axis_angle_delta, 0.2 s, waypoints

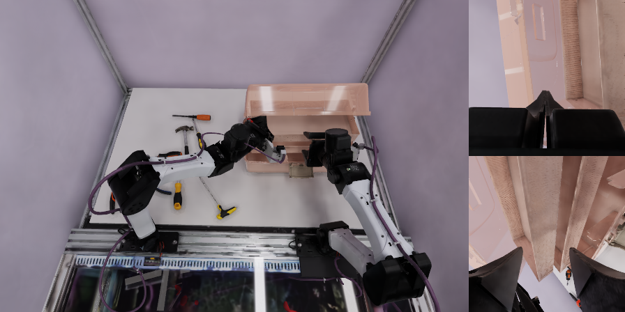R 297 -235 217, 81 1 -58, -58 -2 -81, 61. L 360 -87 269, 71 -69 -13, -10 9 -99, 0. Camera -205 -8 944, 52 2 -85, 3 -100 -1

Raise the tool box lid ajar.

right position: 1.7 0.0 -1.1; rotation: 0.09 0.79 -0.60 0.4; gripper: 6.2
left position: 0.0 0.0 0.0
